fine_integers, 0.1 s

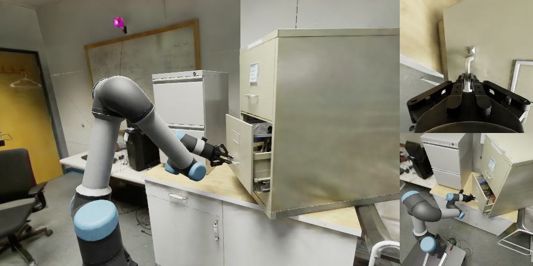R 583 -174 227, 58 -66 -48, 31 -36 88, 12. Camera -253 -555 592, 81 53 -24, 54 -84 -5
58298,-17421,22678,19627,7372,4385,1181

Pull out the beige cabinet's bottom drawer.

57155,-16171,22757,19629,7346,4403,0
